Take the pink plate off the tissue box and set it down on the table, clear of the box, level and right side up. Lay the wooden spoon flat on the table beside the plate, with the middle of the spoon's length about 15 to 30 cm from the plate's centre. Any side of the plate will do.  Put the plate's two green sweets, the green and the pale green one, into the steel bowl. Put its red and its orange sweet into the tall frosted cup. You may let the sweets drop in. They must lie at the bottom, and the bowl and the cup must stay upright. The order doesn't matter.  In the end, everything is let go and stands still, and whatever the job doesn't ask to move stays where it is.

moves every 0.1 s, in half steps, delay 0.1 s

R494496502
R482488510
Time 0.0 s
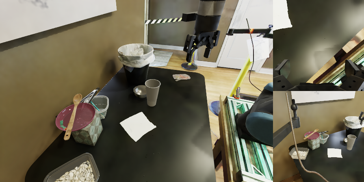C537 R558556379502600499591499541085

R460474521500502500500
R437464530500504500500
R410456540500506500500
R389452545500506500500
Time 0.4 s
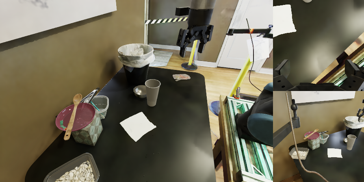C537 R550551384501600500592499540085

R366454549500506500500
R344462549500508500500
R322474544499508498500
R306488537499510498500
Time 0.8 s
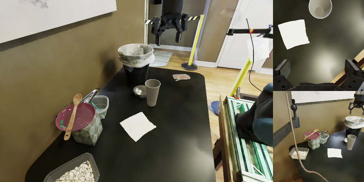C537 R525543393501600500593499536085

R292506525499510498500
R283526511500510500500
R280548495500510500500
R283568480500510500500
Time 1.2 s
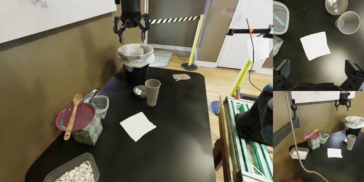C537 R487543398501600500596499530085

R290586464500510500500
R301600446500508500500
R321610432499508498500
R340616423499508498500
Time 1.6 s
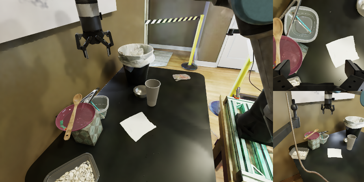C537 R449558391500600501597500524085

R363618420499508498500
R384614420500506500500
R409604425499506498500
R431588435
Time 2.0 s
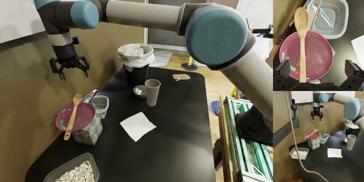C537 R424578377500600500598500519085

R453568448499504498500
R474546467
R491524484
R498512494
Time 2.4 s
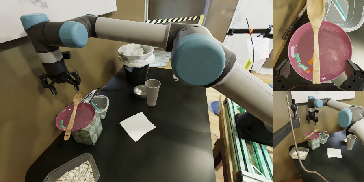C537 R416588370500600500599500517085

R500506497
R500506497
R502506496
R502506496
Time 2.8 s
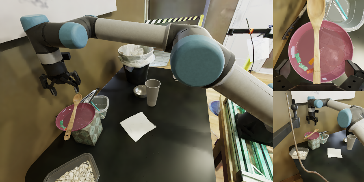C537 R416589369500600500599500517085

R500506497
R502504499
hold
hold
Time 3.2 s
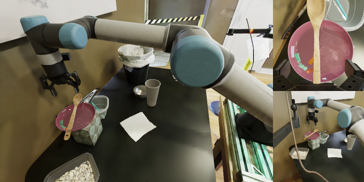C537 R416590369500600500599500517085

hold
hold
R494530502
R488602508
R491670511
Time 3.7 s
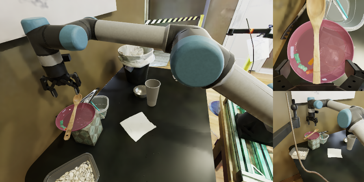C537 R416593369500600500599500517085

R498664510
R502594506
R502532506
R502508506
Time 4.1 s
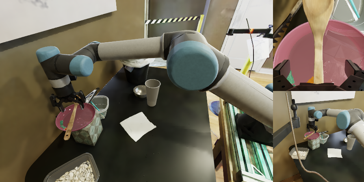C537 R415615370500600500598500517085

R502508506
R501508504
R501508504
R501506504
R500502503
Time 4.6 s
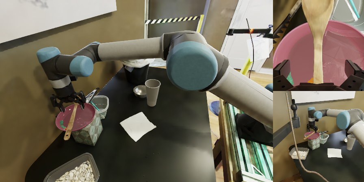C537 R415616370500600500599500517085

R501502502
hold
hold
R498496501
